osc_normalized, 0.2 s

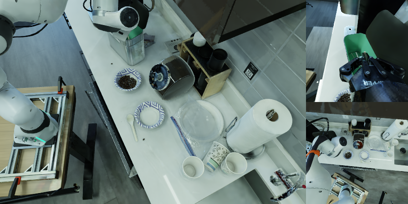R 444 465 224, -16 72 -68, 95 31 10, 6. Camera 544 -410 988, 3 46 -89, 100 -6 0

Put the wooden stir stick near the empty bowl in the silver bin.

[0.002, -0.003, -0.011, 0.004, -0.005, -0.003, 1.00]
